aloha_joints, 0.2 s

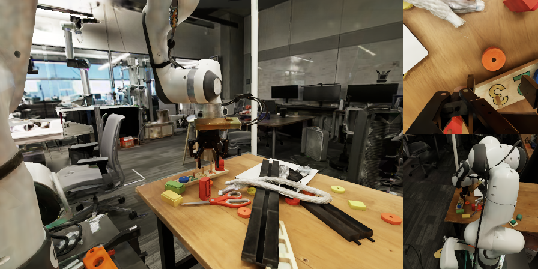R joints -6 20 27 -129 -14 146 -30, 500 204 67, -2 0 -100, -88 48 2, 56. Camera 76 -304 319, 60 77 -21, 78 -62 -3
[-0.099, 0.354, 0.469, -2.248, -0.252, 2.548, -0.517, 0.67]

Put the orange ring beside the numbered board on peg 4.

[-0.123, 0.345, 0.481, -2.298, -0.277, 2.595, -0.616, 0.67]
